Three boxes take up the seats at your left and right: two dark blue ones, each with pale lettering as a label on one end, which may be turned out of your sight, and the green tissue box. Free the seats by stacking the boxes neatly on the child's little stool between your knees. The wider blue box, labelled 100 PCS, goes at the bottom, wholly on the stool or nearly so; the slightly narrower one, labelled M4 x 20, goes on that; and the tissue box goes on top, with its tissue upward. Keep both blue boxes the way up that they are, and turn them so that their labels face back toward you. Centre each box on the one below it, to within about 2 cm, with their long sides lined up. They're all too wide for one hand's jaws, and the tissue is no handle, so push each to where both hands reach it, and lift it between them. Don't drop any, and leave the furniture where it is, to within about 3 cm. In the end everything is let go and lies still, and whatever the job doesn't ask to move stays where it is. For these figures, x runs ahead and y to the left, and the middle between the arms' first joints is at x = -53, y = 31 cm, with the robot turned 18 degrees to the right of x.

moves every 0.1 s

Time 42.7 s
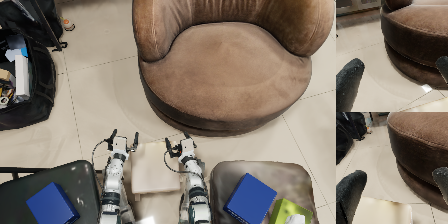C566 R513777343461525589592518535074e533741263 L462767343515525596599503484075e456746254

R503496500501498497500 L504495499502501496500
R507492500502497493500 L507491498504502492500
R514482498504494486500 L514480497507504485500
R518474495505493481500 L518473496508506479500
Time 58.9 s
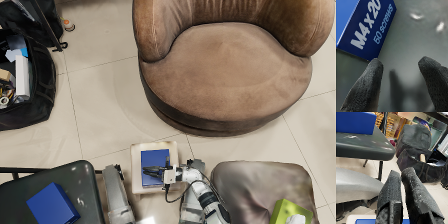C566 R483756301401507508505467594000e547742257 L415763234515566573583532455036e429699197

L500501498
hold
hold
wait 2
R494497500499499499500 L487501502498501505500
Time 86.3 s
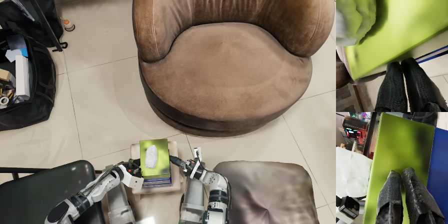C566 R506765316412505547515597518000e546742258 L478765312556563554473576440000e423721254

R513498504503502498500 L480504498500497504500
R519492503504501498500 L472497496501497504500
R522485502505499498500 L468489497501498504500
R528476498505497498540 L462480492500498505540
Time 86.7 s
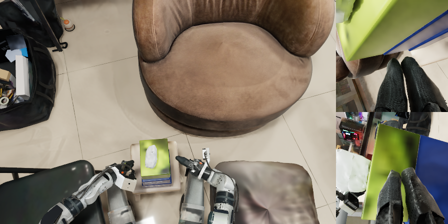C566 R515764316413508549519596519005e550741257 L469763310551565556470574440005e420716250

R533469496505497498540 L458475489500498505540
R528469496505497498540 L464476489500498504540
R519473497504497499540 L475480492500499502540
R507482499503498500531 L486488497500498501530
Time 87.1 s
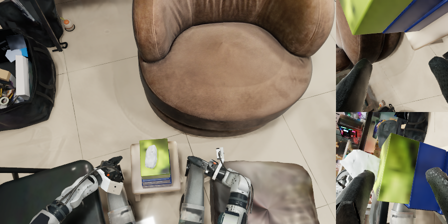C566 R526757314413510548523595522064e557738255 L458756307547568556467573440065e417706245

R500488501502498501516 L492495499500498501515
R495492502502499502500 L495499501
R496493503 L492500502
R496493504503499501500 L492500502
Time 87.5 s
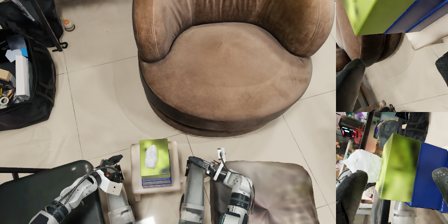C566 R527756314413509548522595522073e558738255 L458755306548568556467573440073e417705244

R496493504503498500500 L492500502
R497494503 L493500501
R498497501 L495500501
L497500500
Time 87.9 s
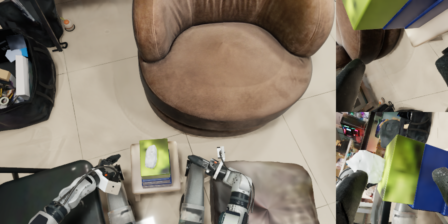C566 R526755315412508547521595524073e558737256 L457755307546568557468573439073e416704244

hold
hold
hold
hold
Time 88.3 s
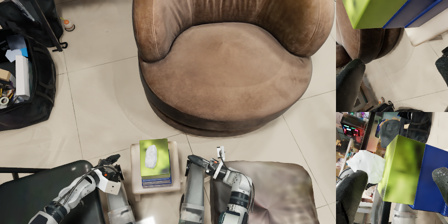C566 R526755315412508547521595524073e558737256 L456755307546568557468573439073e416704244

hold
hold
hold
hold
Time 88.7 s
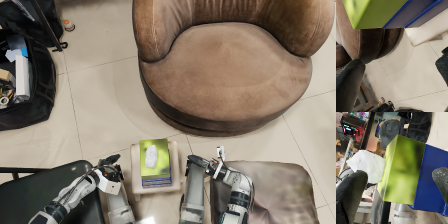C566 R526755315412508547522595524073e558737256 L456755307546568557468573439073e416704244

hold
hold
hold
hold
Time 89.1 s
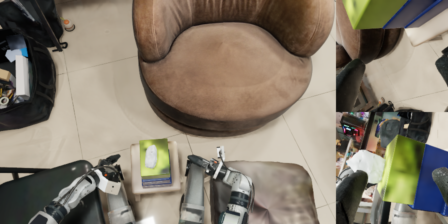C566 R526755315412508547522595524073e558737256 L456755307546568557468573439073e416704244

done
